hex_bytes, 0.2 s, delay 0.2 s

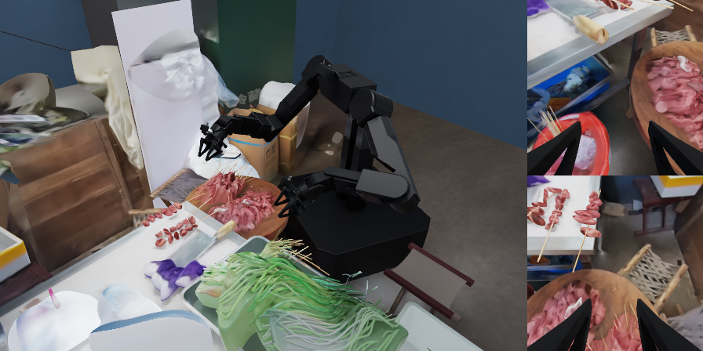R -248 848 1381, -55 61 -57, -73 -1 68, 44. L 58 926 1131, -80 58 -15, -17 1 99, 67. Camera 1116, 0 56 83, 100 0 0

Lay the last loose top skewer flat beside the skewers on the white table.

8467239267A7840854ABD800800800800800800515
